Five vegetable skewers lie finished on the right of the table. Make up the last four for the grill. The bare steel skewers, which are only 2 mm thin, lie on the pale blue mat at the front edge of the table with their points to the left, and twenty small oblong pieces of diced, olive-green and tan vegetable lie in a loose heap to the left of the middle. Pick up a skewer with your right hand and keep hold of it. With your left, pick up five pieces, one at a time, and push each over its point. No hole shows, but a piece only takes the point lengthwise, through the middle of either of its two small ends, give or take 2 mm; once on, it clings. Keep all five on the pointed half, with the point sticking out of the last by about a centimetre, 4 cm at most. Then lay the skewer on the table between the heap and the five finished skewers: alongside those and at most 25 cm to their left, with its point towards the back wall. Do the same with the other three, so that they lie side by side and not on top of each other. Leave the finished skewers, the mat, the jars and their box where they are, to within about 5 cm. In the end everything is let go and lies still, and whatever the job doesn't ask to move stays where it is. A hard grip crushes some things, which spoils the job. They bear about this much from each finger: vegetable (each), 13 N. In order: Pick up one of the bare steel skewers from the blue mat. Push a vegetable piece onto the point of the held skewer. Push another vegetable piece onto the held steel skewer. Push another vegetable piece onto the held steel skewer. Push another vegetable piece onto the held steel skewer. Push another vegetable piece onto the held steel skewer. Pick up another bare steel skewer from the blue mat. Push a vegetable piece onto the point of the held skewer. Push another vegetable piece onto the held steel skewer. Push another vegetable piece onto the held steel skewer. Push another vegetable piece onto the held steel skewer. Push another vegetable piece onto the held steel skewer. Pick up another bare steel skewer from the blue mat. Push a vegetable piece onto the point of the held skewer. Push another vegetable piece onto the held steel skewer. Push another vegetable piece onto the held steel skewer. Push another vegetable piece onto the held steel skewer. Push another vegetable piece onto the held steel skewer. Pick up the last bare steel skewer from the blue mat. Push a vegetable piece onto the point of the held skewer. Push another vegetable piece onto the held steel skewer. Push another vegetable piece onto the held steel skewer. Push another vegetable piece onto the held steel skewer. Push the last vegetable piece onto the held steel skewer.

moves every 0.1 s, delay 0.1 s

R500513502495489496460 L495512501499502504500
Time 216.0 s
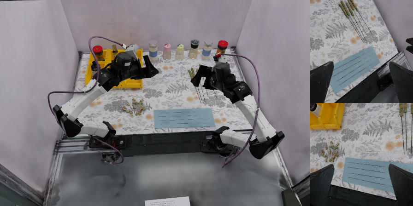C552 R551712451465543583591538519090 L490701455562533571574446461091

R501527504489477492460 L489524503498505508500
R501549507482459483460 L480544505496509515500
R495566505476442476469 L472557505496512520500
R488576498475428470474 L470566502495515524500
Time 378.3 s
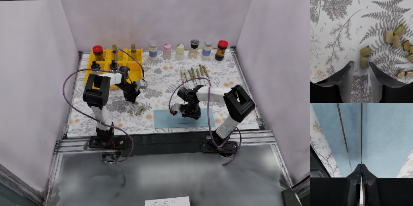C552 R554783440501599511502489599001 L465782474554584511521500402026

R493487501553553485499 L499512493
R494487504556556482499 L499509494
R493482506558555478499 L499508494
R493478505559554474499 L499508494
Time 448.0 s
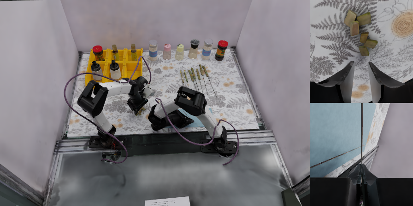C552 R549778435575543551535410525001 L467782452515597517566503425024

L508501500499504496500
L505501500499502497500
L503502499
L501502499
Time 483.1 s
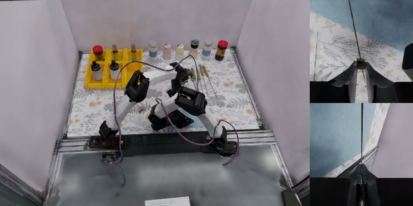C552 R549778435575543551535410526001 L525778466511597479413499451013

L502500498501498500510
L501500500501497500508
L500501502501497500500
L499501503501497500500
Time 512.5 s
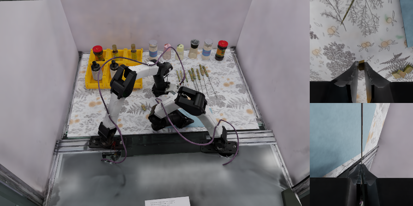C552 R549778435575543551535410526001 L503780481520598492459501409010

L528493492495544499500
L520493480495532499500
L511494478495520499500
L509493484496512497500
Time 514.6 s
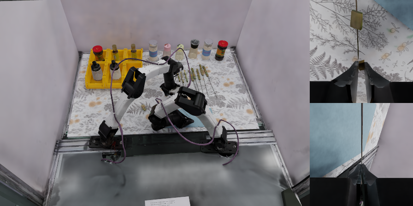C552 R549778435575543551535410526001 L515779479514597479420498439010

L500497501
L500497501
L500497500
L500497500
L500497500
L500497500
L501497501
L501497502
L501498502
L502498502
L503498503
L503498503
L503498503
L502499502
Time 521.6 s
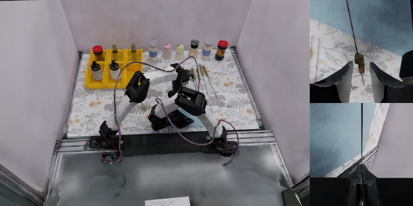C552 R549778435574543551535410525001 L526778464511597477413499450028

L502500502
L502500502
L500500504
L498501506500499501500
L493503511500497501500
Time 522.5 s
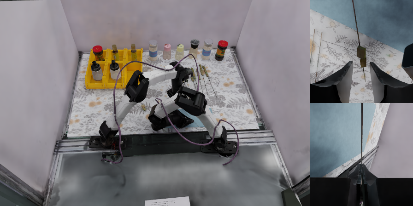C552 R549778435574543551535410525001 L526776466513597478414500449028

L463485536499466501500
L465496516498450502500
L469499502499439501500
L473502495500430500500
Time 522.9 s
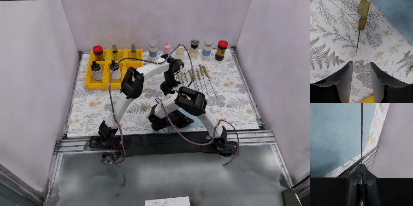C552 R549778435574543551535410525001 L516773477517597481431498427028

L479502499503425499500
L479505506505422499500
L477508508505420499500
L474510508505419500500
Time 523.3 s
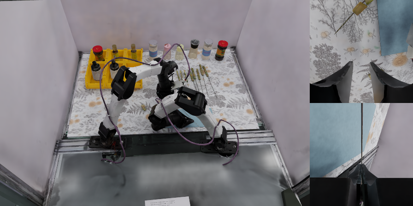C552 R549778435574543551535410525001 L506773470522597493497494400028

L473508508506418499500
L472507507507418499500
L470507506507418500500
L468507505507418500500
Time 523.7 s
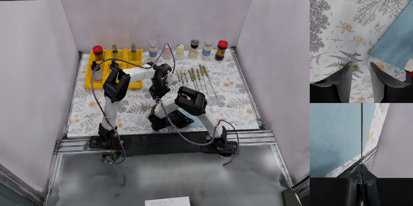C552 R549778435574543551535410525001 L497775467518598509564496423028

L467508504507418501500
L465510502507418501500
L463510500507418502500
L463511498507422503500
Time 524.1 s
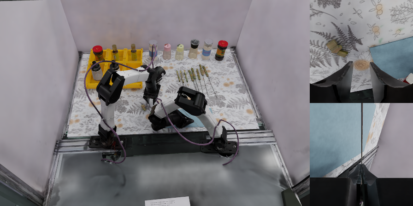C552 R549778435574543551535410525001 L489776463505598519599498486028

L463510497506427504500
L468515498505442505500
L472520500504456505500
L478519503504472505500
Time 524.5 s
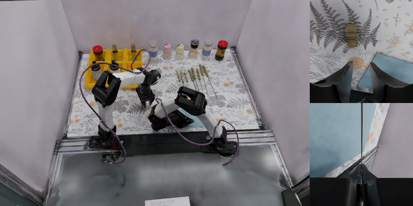C552 R549778435574543551535410525001 L483777460492598519588498547028

L482514505504483505500
L486509508505491505500
L487507508504495505500
L487507508504496505500
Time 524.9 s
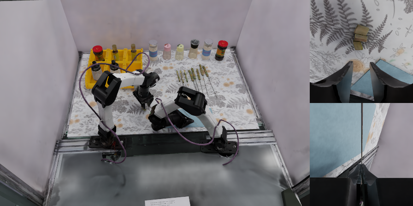C552 R549778435574543551535410526001 L481780459489598517580499560028

L487507508504497505500
L488506507503498505500
L492504505503499504500
L496502504
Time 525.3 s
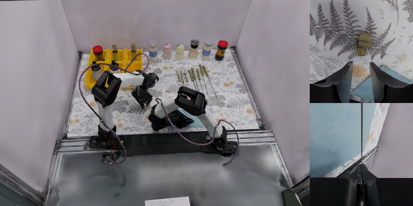C552 R549778435574543551535410526001 L479781460485597518578500563028

L498502501
hold
hold
L501501498
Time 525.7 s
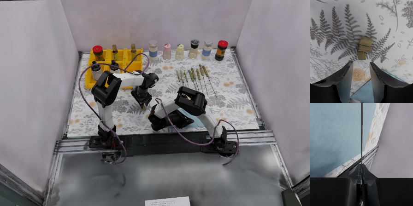C552 R549778435574543551535410526001 L478781461483596521578500563028

L501501498
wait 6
L502503500
L502506501500500499500
L503509502
L504511503500500498500
L504509503
L504509503
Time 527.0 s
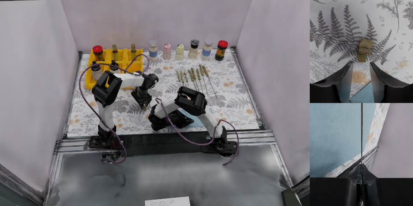C552 R549778435574543551535410526001 L478783462483596521578500563028

L503509502
L503510502
L501510499
L499509497498500500500
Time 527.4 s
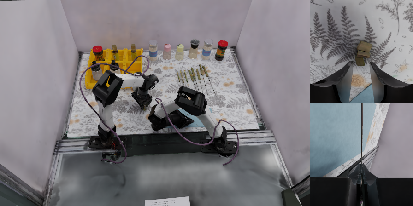C552 R549778435574543551535410526001 L478785462484596522578499563028

L499507497
L501504499
L501503500
L502503500
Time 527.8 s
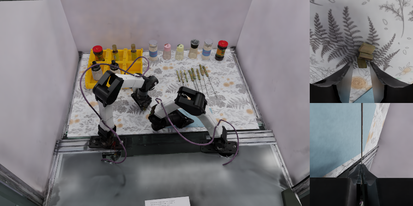C552 R549778435574543551535410526001 L477787461483596521578500563028

L501502500
L501502500
L501502500
hold
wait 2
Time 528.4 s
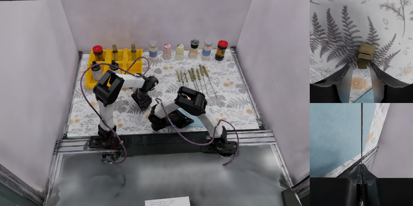C552 R549778435574543551535410526001 L478787461484597520578500563028

hold
hold
L500499501500500500495
L500499500500500500495
L500499500500500500494
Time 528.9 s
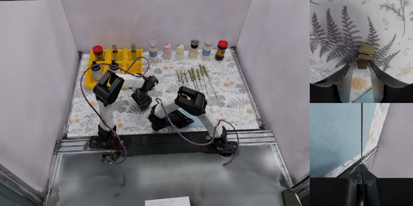C552 R549778435574543551535410526001 L478787461484597520578500563028

L500499500500500500494
L500499500500500500495
L500499500500500500494
L500499500500500500494
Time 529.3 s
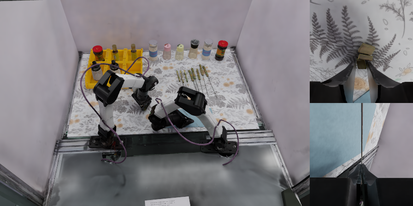C552 R549778435574543551535410526001 L478787461484597520578500563019

L500499500500500500494
L500499500500500500495
hold
hold
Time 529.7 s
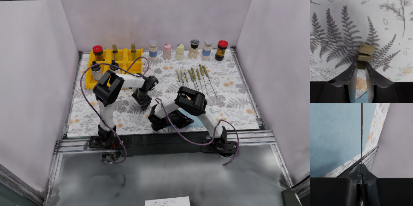C552 R549778435574543551535410526001 L478787461484597520578500563013

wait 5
L502486502501505500500
L504472504501509500500
L515471512501531499500
L524475520501551498500
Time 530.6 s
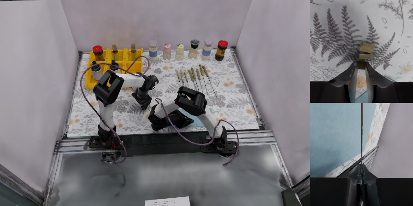C552 R549778435574543551535410526001 L478786461483597519579501561013

L530484522500568499500
L534491524500578500500
L537496525501583500500
L539497524501586499500
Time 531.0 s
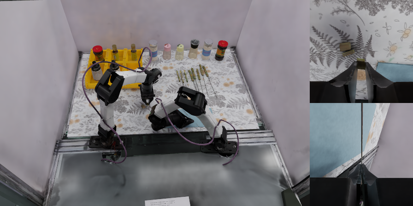C552 R549778435574543551535410526001 L484780467497597523600501508013

L540496523502587498500
L542494523502588497500
L542495521502589496500
L540495517501589497500
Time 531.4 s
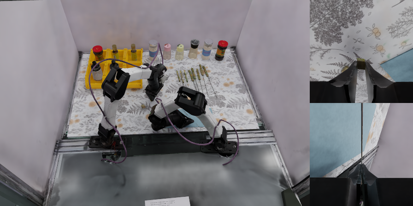C552 R549778435574543551535410526001 L491780474511598518583501444013

L537496512500589498500
L534497508499590498500
L532497506499589498500
L529498503498587498500
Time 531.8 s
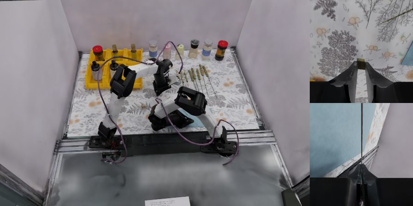C552 R549778435574543551535410526001 L502778483522597503509501400013

L526498498498578499500
L525498492497570499500
L523499481496552499500
L522499475495537499500
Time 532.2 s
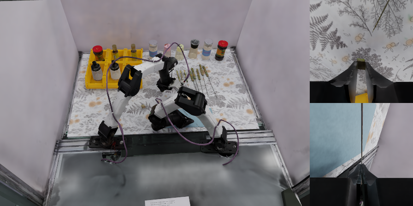C552 R549778435574543551535410526001 L510778488519598489443502418013

L516500475495523499500
L513499481496514499500
L510500487497508498500
L509500490497505498500
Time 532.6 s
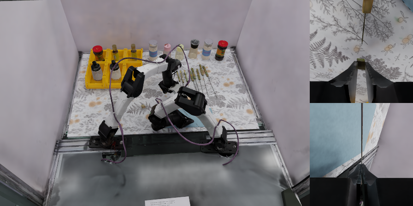C552 R549778435574543551535410526001 L513778484514598483426500433013

L508501491497503498500
L508501491497503498500
L507501493497502498500
L506501495
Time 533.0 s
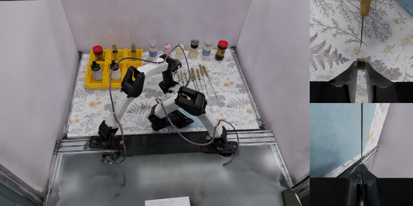C552 R549778435574543551535410526001 L513778483515597482424499434013

L504500496
L502500498
hold
hold
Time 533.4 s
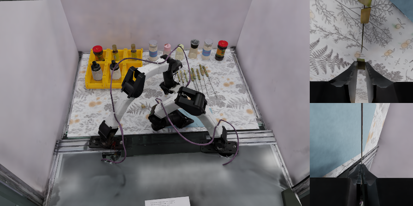C552 R549778435574543551535410526001 L515778482516597480424499435013

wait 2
L501500498
L504499496501501500500
L507500492501502500500
L509500489501503500500
L511500486501504500500
L513500485501505500500
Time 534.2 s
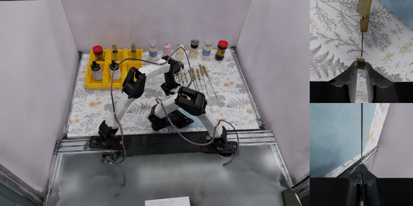C552 R549778435574543551535410526001 L517778479515597479422499438013

L511500483501505500500
L510500482501505500500
L506500487501503500500
L503500491
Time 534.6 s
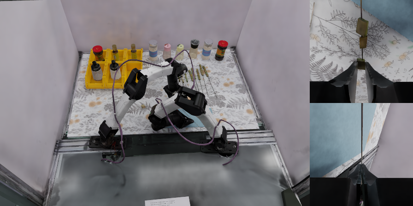C552 R549778435575543550535410526001 L521778475514597478419499442013

L500498496
L498498498
L498498499
L498497499
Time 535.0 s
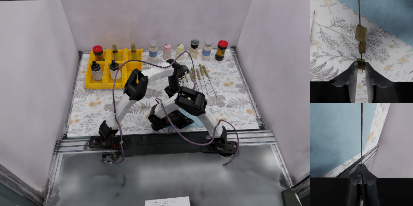C552 R549778435575543550535410526001 L522779473514597478418499443013

L498496499
L499495499
L499495499
L500495500
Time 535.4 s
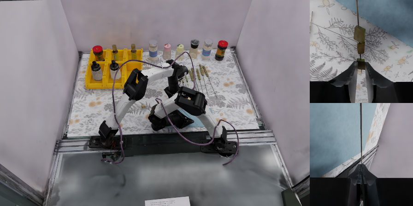C552 R549778435575543550535410527001 L521779473514597478418499443013

L499496501
L499497501
L499498501
hold
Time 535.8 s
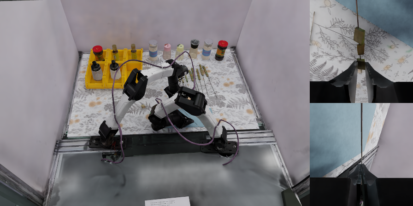C552 R549778435574543551535410525001 L522778473514597479418500443013

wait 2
L502500497500501501500
L504500493500502501500
L507500489500503501500
L510500486500504501500
L511500485499504500500
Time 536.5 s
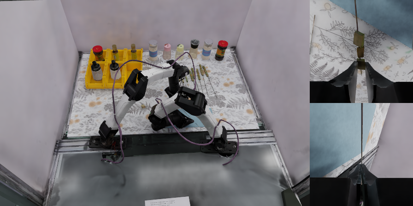C552 R549778435574543551535410525001 L522778471513597479417500445013

L511500485499503500500
L511500486
L511500486
L509500489498501499512
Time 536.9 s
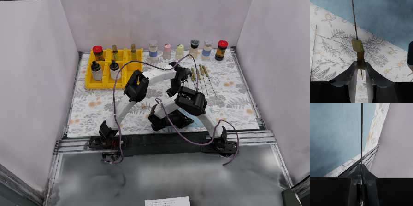C552 R549778435574543551535410525001 L524778469511597480415499447013

L508500491498501499512
L507500493498501498510
L505500496
L503500498
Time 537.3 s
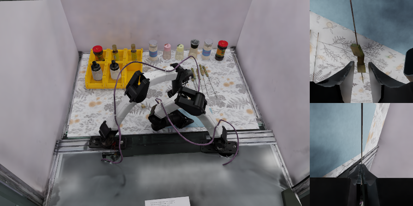C552 R549778435574543551535410525001 L526778466511597480415499448024

L503500499
L503500499
L501500501498499499500
L499500504
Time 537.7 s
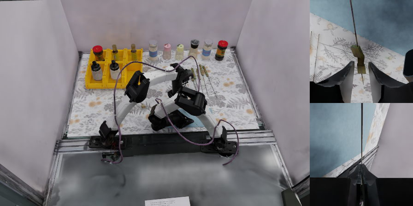C552 R549778435574543551535410525001 L526778466511597479415499448024

L495500511499497499500
L491500517500495500500
L481492531500492500500
L473483542500490500500
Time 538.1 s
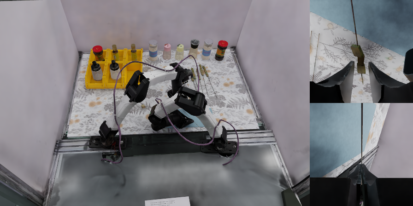C552 R549778435574543551535410525001 L525778467513597478416499447024

L458482538500477500500
L445487528500466501500
L432502504498452502500
L433503492501443499500
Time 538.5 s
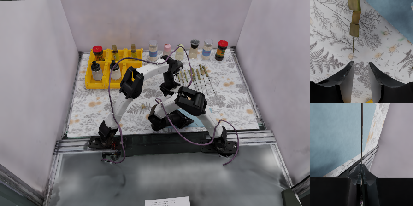C552 R549778435574543551535410525001 L511774476516597480430496429024

L436506490504436497500
L439509494506432497500
L443513500507433497500
L444516501507435499500
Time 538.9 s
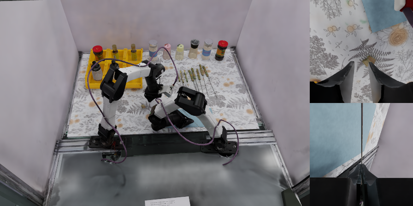C552 R549778435574543551535410526001 L488775466523597489480494402024

L459519505506449500500
L473520509506463500500
L489516514506478500500
L494513514505487501500
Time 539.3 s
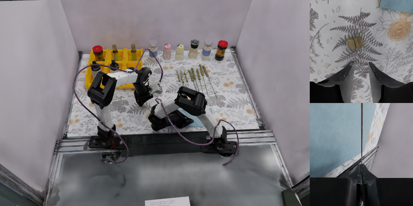C552 R549778435574543551535410526001 L475779463525597502526495404024

L497507514505492501500
L497505514504495501500
L495505512504496502500
L494506510503497502500
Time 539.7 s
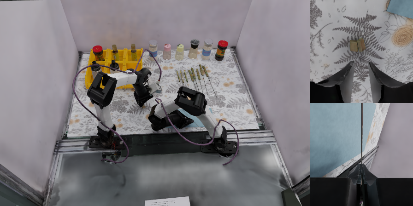C552 R549778435574543551535410526001 L475780464525597505533497405024

L495506509503498502500
L496505505
L498505502
L499504500
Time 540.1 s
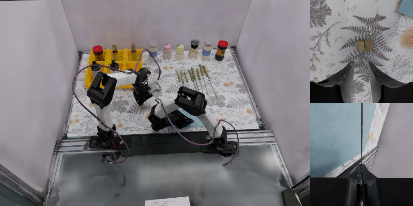C552 R549778435574543551535410526001 L474780466524597509535500406024

L499504499
L499503498
L499502498
hold
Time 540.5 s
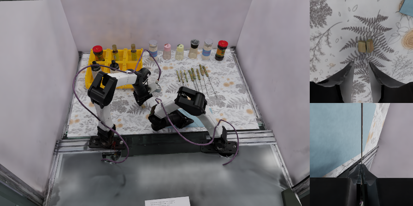C552 R549778435574543551535410526001 L474781466524597509535501406024

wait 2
L501502500
L502505501500500499500
L502508503
L503508504
L503508504
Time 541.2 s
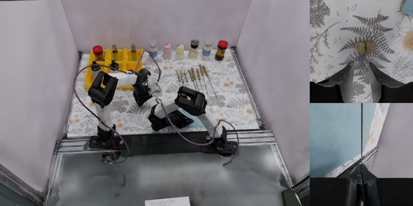C552 R549778435574543551535410526001 L474783466523597509535500406024

L504508503
L503507502
L502506500
L501505498500501499500
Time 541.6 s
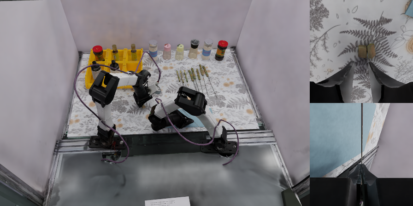C552 R549778435574543551535410526001 L474786466523597508535500406024

L501503498
hold
L502500501
L502499501
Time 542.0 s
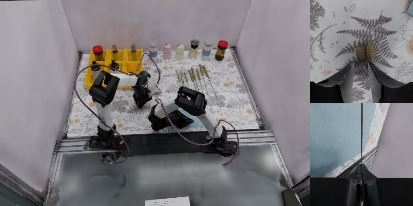C552 R549778435574543551535410526001 L473787466523597508535499406024

L502499501
L502499500
L502499500
hold
hold
